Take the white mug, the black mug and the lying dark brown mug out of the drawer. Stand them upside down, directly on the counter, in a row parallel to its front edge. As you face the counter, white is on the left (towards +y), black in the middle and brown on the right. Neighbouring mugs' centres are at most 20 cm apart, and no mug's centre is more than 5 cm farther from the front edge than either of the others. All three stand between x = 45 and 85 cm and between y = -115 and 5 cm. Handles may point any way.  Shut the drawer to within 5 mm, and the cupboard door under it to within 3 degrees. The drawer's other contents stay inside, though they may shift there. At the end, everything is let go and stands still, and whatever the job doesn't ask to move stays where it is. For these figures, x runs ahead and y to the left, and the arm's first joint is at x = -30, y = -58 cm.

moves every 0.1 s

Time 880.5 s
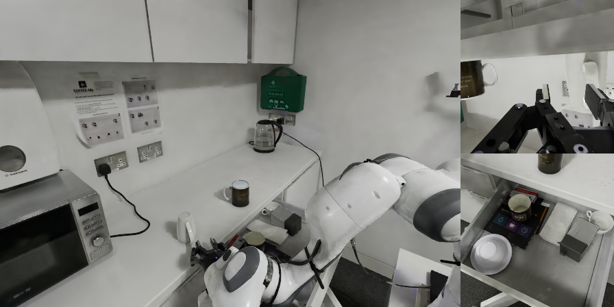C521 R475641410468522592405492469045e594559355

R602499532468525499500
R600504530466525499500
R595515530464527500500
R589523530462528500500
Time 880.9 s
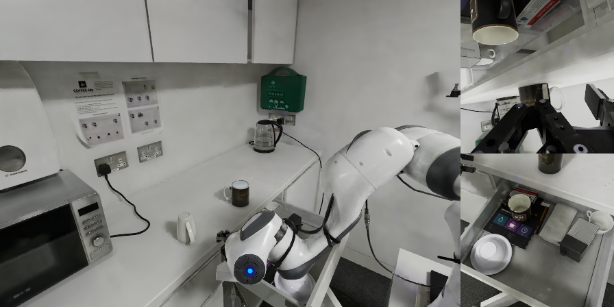C521 R498643421490547588401485496045e603545362

R577536532461528500500
R567545533460528500500
R555548531462527500496
R545548528464525500500
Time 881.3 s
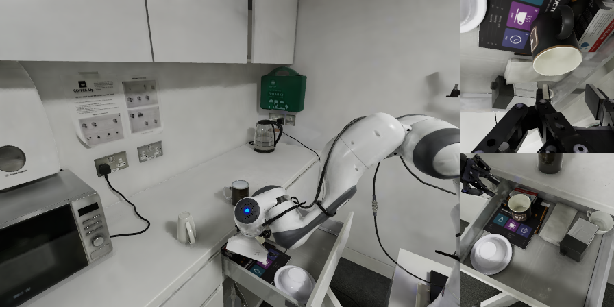C521 R521657435515579559407490537042e609541375

R531539518471519500500
R519532510477513500500
R506520499486507500500
R498511492491503500500
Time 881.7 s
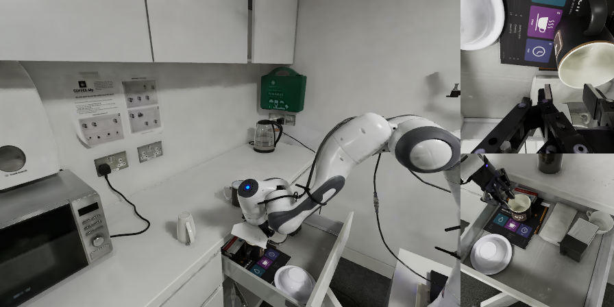C521 R530666443522589540414498552040e610543383

R495505487494500499500
R494502487495499499500
R496501490496499499500
R497501492496499499500
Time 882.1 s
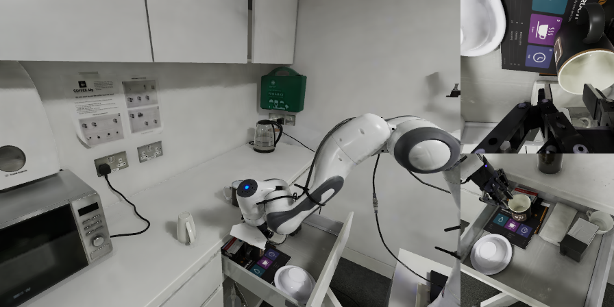C521 R528666441521590539415498552040e610543383

R499501494497500499500
R500501497
R502500499
hold
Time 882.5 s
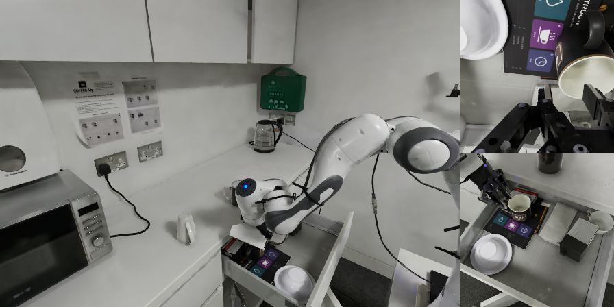C521 R528667439522591536414500552040e610543384

hold
hold
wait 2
R501509504
R503518508
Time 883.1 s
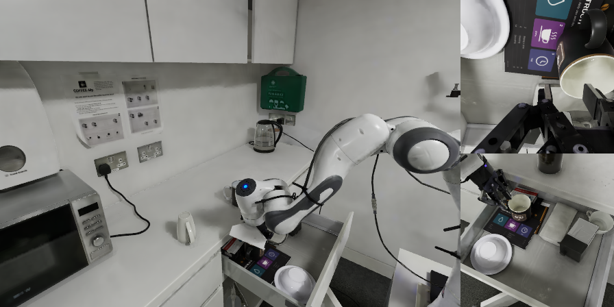C521 R529667439522591536415501552040e609544384

R504527512500501500500
R504533515
R503534517
R502534518
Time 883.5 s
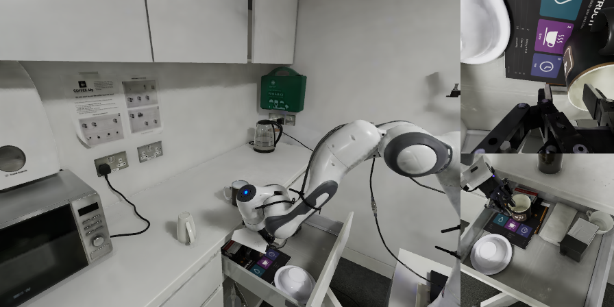C521 R531676442525591534415503553040e607547387

R501529516
R501525515503500502500
R499516512503499502500
R497508509503499502500
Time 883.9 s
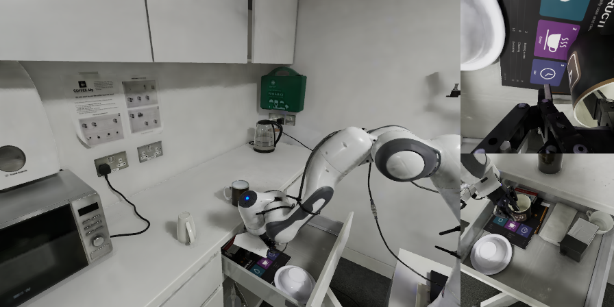C521 R533683445525591533416504553040e605551389

R495503507503499503460
R495500507503499503460
R496500506503499503461
R497500506503499502471
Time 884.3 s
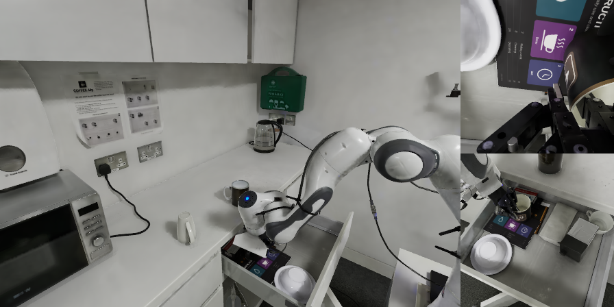C521 R532683445524591534415503553016e604551389

R499500505503500502480
R500501502502500501488
R501501501502501501493
R501501500501501501493
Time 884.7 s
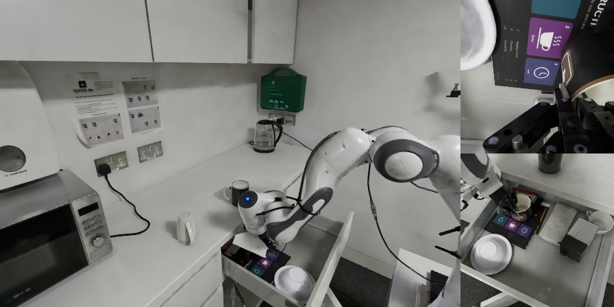C521 R532683446523591535415501553007e604552389

R501501500501500500493
hold
hold
hold
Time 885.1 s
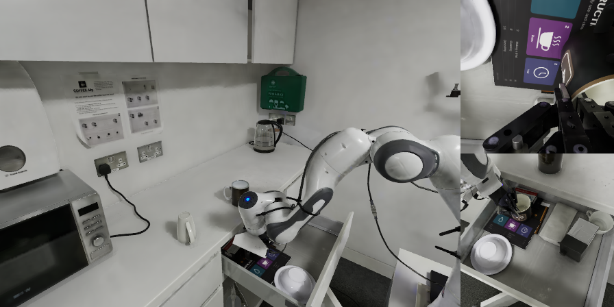C521 R532683446523591535415501553007e604552389

hold
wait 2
R507491496
R513481492
R523468483
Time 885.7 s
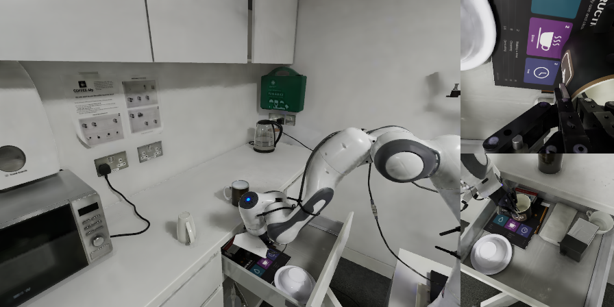C521 R532683446523591536415500553007e605550388

R532455476
R528431474500496500493
R521411476500492500493
R514396480500488500493
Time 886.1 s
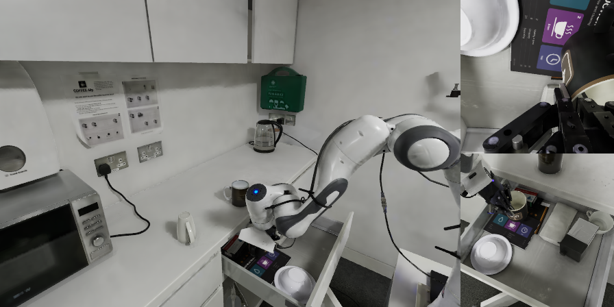C521 R536669442520591537413499550007e613541384

R511389482500486499493
R508389483499484498493
R507392482498484497493
R488408491497478497493
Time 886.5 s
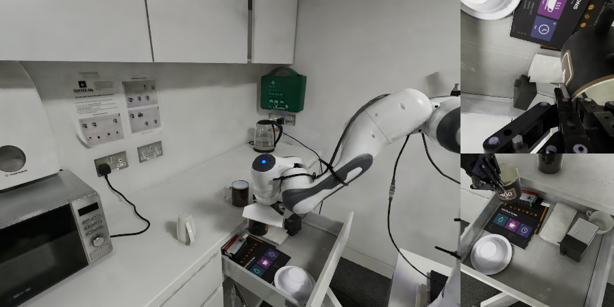C521 R534640440514590542407497537007e626530377

R470423501497473497493
R448450515497469497493
R433472526497467496493
R421488533497466497493
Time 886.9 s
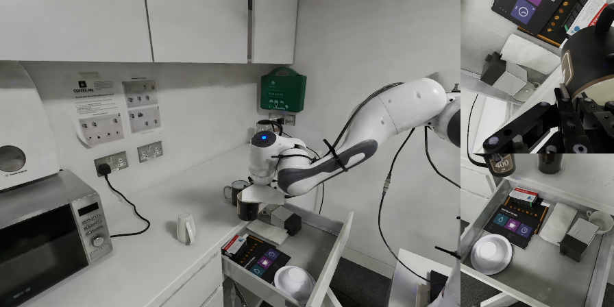C521 R522624444502590544400498508007e627529377

R412497539497466497493
R415503538497469498493
R420506536497472498493
R440512525497481499493
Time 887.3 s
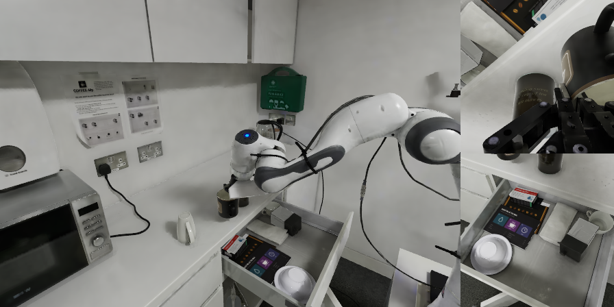C521 R501627455492590543402501479007e615539384

R458516517497488500493
R474515508497493500493
R483510502497495500493
R488504500497497501493
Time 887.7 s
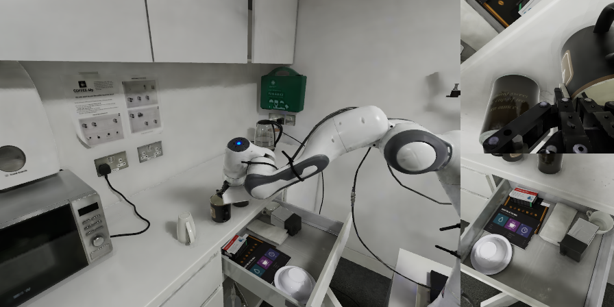C521 R494635458490590542404502473007e609546388

R491501499498497501493
R493500499498497501493
R494501499498498501493
R496501499
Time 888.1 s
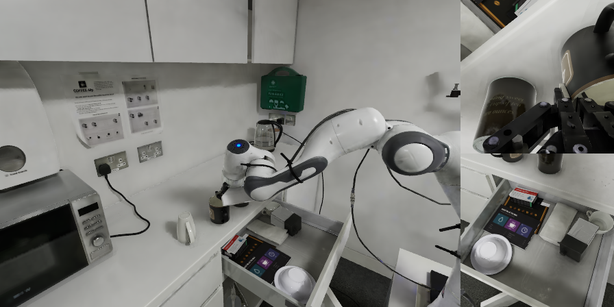C521 R493636458489590542404501472007e608547388

R496501499
R497501499
R497501499
R497501499
R497501499
R497501499
R497501499
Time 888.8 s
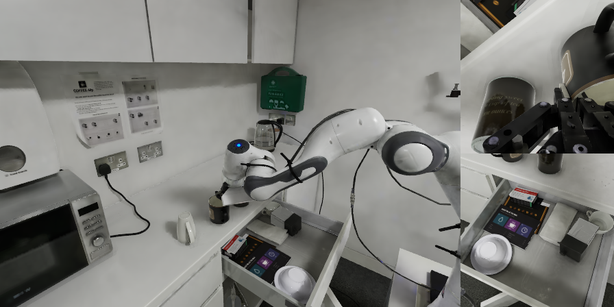C521 R493636458488590542404500472007e608547389

R498501499
R498500499
hold
hold
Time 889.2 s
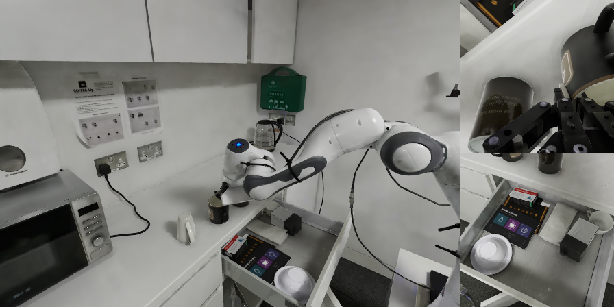C521 R492636459487590541404500471007e608548389

hold
hold
R501500498
R502500499500500499528
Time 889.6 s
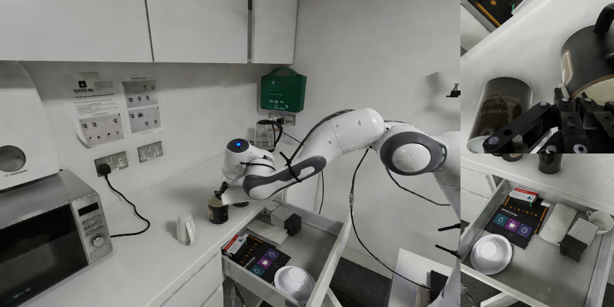C521 R492636458487590541404500471007e608548389

R502500500500500499528
R502488500500500499528
R503475500500500499519
R503457497502500500512
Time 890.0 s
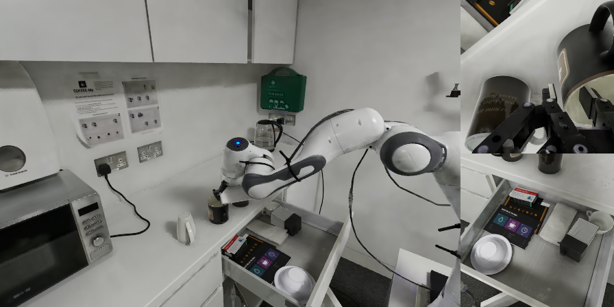C521 R491634458487591540404499470033e608548389

R505443492504500500500
R508454470513499503507
R511471450521498505506
R514490433528498507510
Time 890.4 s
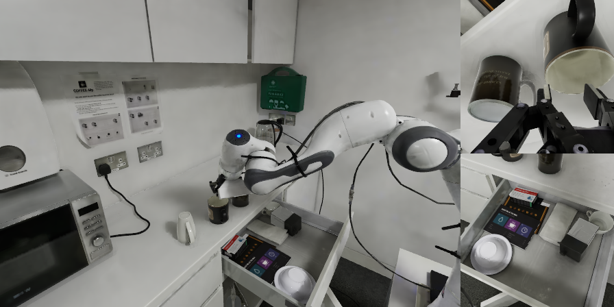C521 R488623454483586547405499469042e610544385

R517503423530497509505
R521516434530497511507
R524523450530496512500
R524524472524496511500
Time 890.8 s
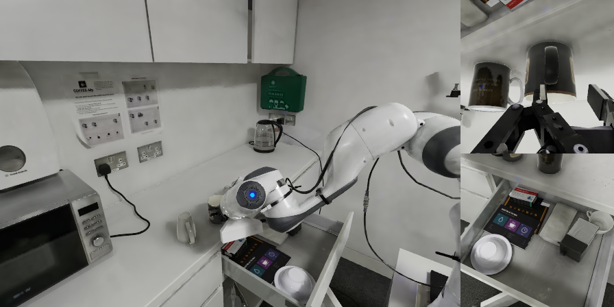C521 R488629430473562573407502464050e611539371

R522523488519497510500
R518510500511499507500
R513500505507500505500
R509494505504500503500
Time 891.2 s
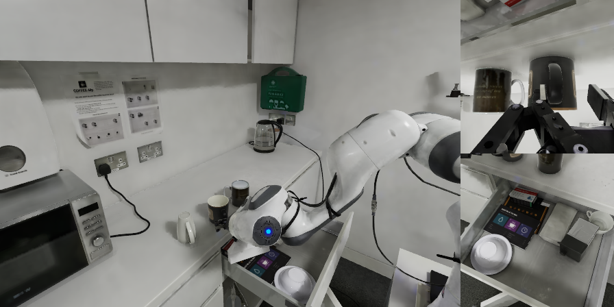C521 R491635428469553579407501463050e610539367

R507491504503500502500
R507492502503500502500
R507492501503500502500
R507493501
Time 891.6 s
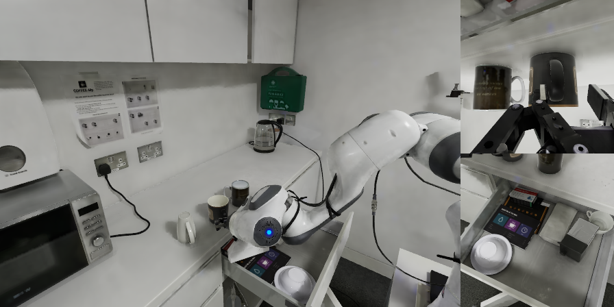C521 R491634429468551580407501463050e610539367

R508495500
R507496499
R505497499
R503498500
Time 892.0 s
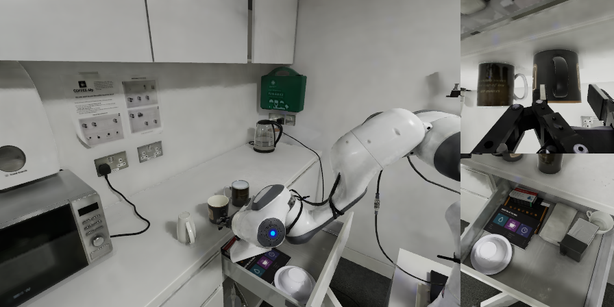C521 R493633429468550580407500463050e612537366

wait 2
R498501500
R498501500
R498501500
R498501500
R498501500
R498501500
R498501500
R498501500
R498501500
R498501500
R498501500
R498501500
R497505503506499503500
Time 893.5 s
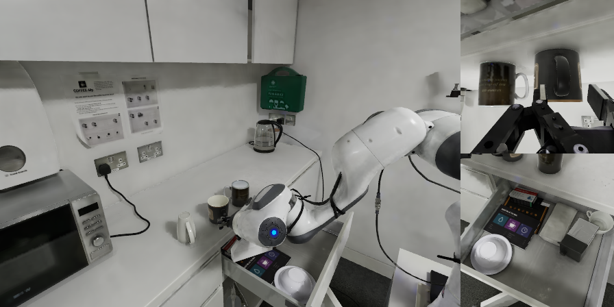C521 R493633429468549581407500463050e612537366

R496509506513499506500
R496515509521498509500
R497520510526498512500
R495522513528498513500
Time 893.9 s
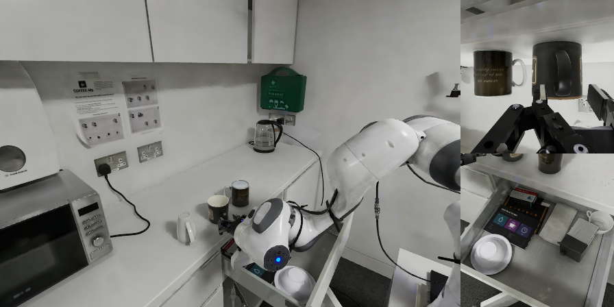C521 R492635432463529588408501461050e607542363

R493520516529498513500
R490514520523499511500
R485509524518499509500
R483503525512499507500
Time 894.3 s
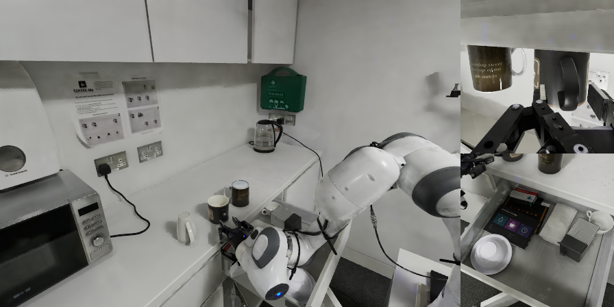C521 R491640436460503592408501460050e598552360

R484500525509499505500
R488499517506499503460
R492500510503500502460
R495501505501500501460e497505509
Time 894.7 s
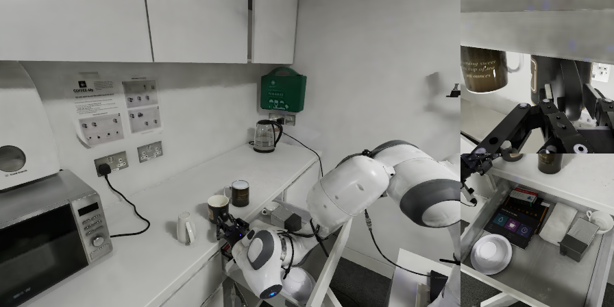C521 R488640441460496591409501460034e595557360

R497501503501500501461e498502509
R498502504500500501470
R500503505499500500479
R500492504501500496481
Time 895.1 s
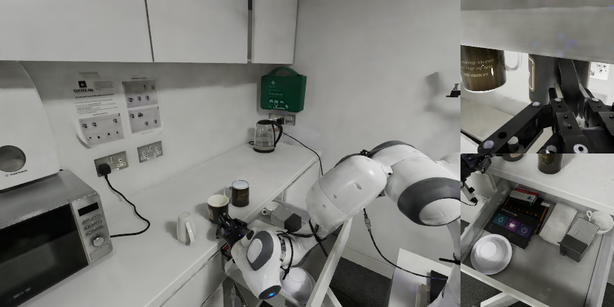C521 R488639441459495591409501459019e595557361

R500481503503501492481
R499471502510501477481
R498461501516502463490
R497462501522503448490
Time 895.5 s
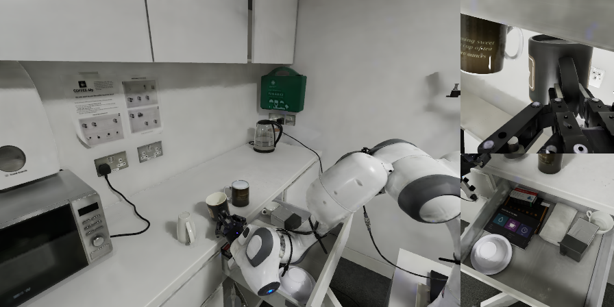C521 R487636442460495591411526462019e595556362

R497467502526503439490
R498473502529503433490
R498478501531503430490
R498481500531503431490
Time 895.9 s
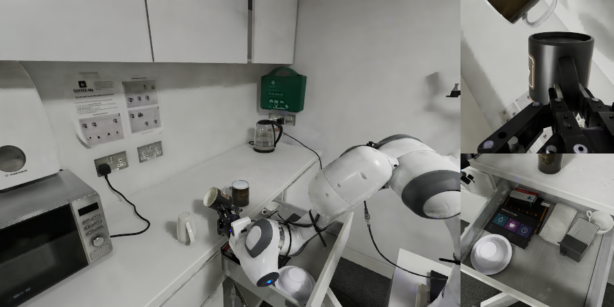C521 R486631444459496591447582480019e597553362

R498483498523503448490
R498484499523503447490
R497486499524503442490e506492498
R496487500526502437490
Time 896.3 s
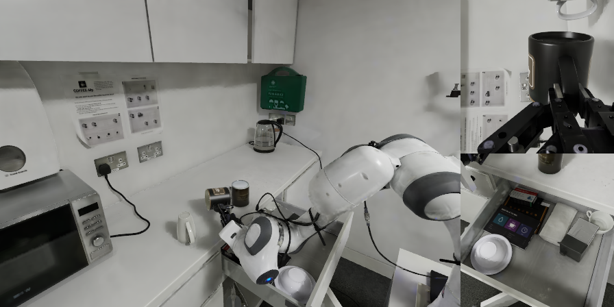C521 R485630444459496591501600504019e597553361

R497487500519502451490
R498488502519502449490
R498489503520502446490
R499489502516502455490
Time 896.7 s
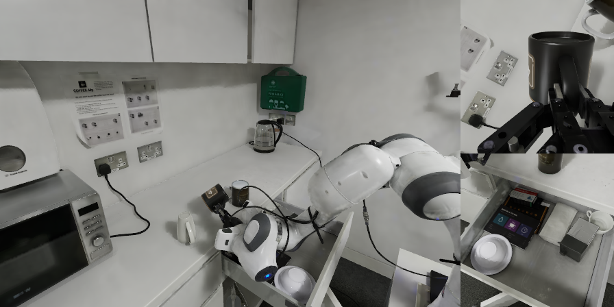C521 R484631445459500591551583524019e597553361

R498489502518502451490
R498490501519502448490
R498489500516502456490
R497495499517501456490
